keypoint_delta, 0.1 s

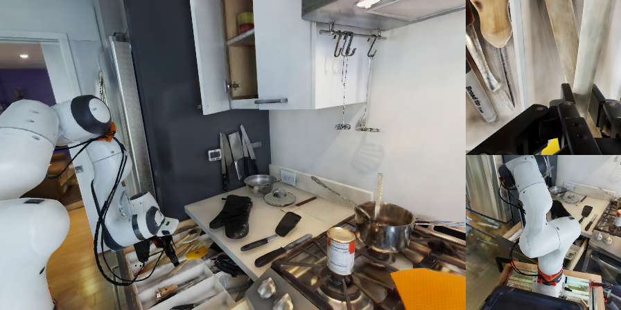R -301 650 826, 22 97 13, -51 0 86, 18. Camera 566, -2 24 97, 100 9 0

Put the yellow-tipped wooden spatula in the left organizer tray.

R508509505492499516512499486
